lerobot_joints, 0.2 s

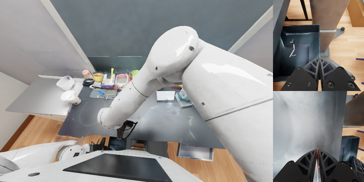R joints -2 -108 -44 -97 -57 -42 27, 157 113 41, -4 -3 -100, -100 1 4, 1. L joints 119 -14 -34 -115 5 6 -8, 6 185 -38, 0 -50 -87, -100 0 0, 2. Camera 91 -18 630, 53 8 -84, 7 -100 -5
{"right_j1.pos": -2.5, "right_j2.pos": -108.2, "right_j3.pos": -43.5, "right_j4.pos": -96.8, "right_j5.pos": -57.4, "right_j6.pos": -42.1, "right_j7.pos": 27.0, "right_grip.pos": 2, "left_j1.pos": 118.6, "left_j2.pos": -14.3, "left_j3.pos": -33.8, "left_j4.pos": -114.5, "left_j5.pos": 5.1, "left_j6.pos": 6.1, "left_j7.pos": -8.1, "left_grip.pos": 3}

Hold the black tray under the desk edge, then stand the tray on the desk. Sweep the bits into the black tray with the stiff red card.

{"right_j1.pos": -4.8, "right_j2.pos": -109.0, "right_j3.pos": -42.4, "right_j4.pos": -98.8, "right_j5.pos": -54.3, "right_j6.pos": -41.7, "right_j7.pos": 32.2, "right_grip.pos": 0, "left_j1.pos": 118.6, "left_j2.pos": -14.3, "left_j3.pos": -33.8, "left_j4.pos": -114.5, "left_j5.pos": 5.1, "left_j6.pos": 6.1, "left_j7.pos": -8.1, "left_grip.pos": 0}
